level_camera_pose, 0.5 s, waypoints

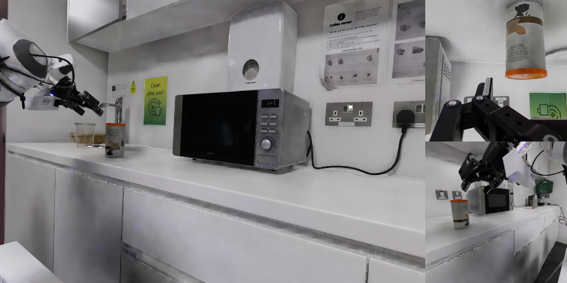R -419 -43 840, 34 53 78, -92 -1 40, 88. Camera 115, 0 4 100, 100 -5 0
R395489460534553578408499540088

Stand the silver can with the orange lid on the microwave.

R394490468535550579409500540088
